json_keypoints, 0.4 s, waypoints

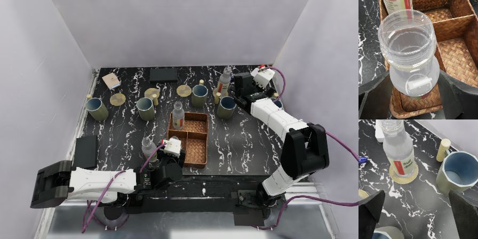R 444 -307 181, 65 -67 -35, -71 -70 1, 90. L 183 71 120, 93 -26 -28, -28 -96 -3, 59. Camera -98 44 853, 50 1 -86, 1 -100 -1
{"right": {"points": [365.6, -226.7, 222.7, 483.3, -268.7, 180.0, 404.8, -345.8, 181.2]}, "left": {"points": [71.7, 102.0, 153.3, 172.0, 33.4, 118.8, 193.6, 109.0, 121.2]}}

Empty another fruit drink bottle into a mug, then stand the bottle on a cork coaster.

{"right": {"points": [365.6, -226.8, 222.7, 483.5, -268.5, 180.0, 404.5, -346.1, 181.2]}, "left": {"points": [71.7, 102.0, 190.8, 177.9, 53.0, 158.1, 188.2, 88.9, 159.1]}}
